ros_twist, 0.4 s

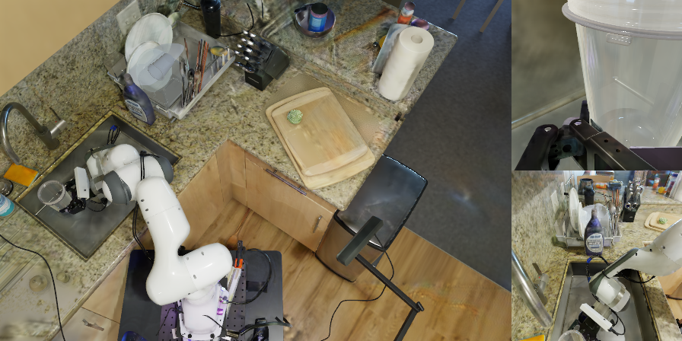R 382 621 -107, -28 92 -28, 96 29 0, 81. Camera -275 -184 1482, 45 0 -89, 0 -100 1

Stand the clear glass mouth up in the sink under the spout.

twist: {linear: {x: 0.000, y: 0.001, z: 0.000}, angular: {x: -0.01, y: 0.01, z: -0.01}}
gripper: {position: 0.089}
